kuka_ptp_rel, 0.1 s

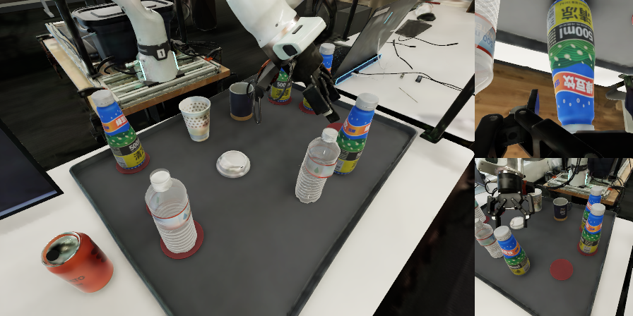R joints -12 30 25 -109 73 173 -97, 736 111 177, 59 37 -72, -54 84 0, 88. Camera 943 -350 477, -55 44 -71, 64 77 -1

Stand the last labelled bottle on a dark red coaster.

PTP_REL {A1 0.79, A2 2.22, A3 -0.19, A4 2.01, A5 -0.55, A6 0.61, A7 0.19}
GRIP(88.4)
